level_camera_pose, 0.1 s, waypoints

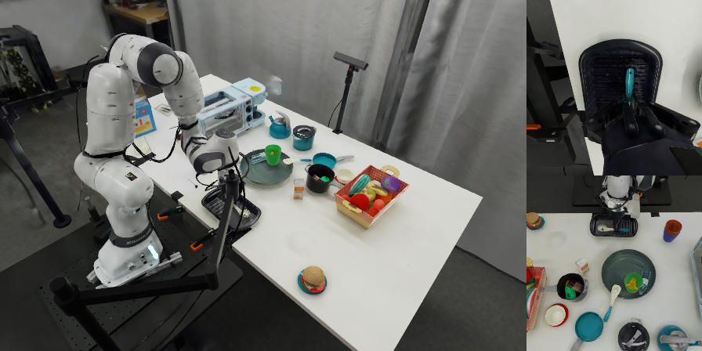R -126 956 910, 1 100 -1, 72 0 69, 14. Camera 977, 0 66 75, 100 0 0
R468739478501600499572500569014

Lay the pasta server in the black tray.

R469740478501600499572500569000
